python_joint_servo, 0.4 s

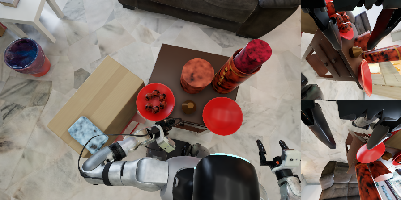R joints 54 -35 -44 -40 51 25 31, 172 -277 882, 88 18 -43, -19 98 1, 78. L joints 18 69 -23 -42 45 -6 -16, 182 78 827, 52 -66 -55, 39 -39 84, 63. Camera 55 148 1609, 26 6 -96, 20 -98 -1
right.servo_j([0.940, -0.605, -0.762, -0.690, 0.894, 0.428, 0.540])
right.gripper.move(0.078)
left.servo_j([0.319, 1.206, -0.399, -0.740, 0.791, -0.108, -0.287])
left.gripper.move(0.063)

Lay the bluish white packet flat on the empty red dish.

left.servo_j([0.591, 1.277, -0.254, -0.752, 0.815, -0.082, -0.096])
left.gripper.move(0.064)
